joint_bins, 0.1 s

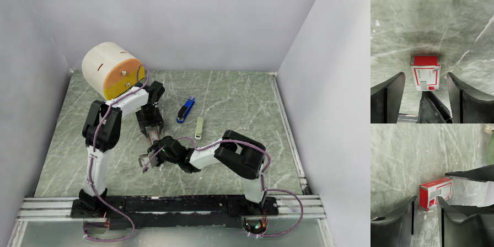R joints 62 111 47 32 2 -65, 261 94 29, 44 73 -53, 59 21 78, 26. L joints -28 125 97 -63 -1 -45, 330 110 27, -2 1 -100, 30 -95 -2, 55. Camera -186 4 948, 52 -4 -85, -2 -100 4

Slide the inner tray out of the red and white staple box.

128 128 128 128 128 128 76 128 128 128 128 128 128 161
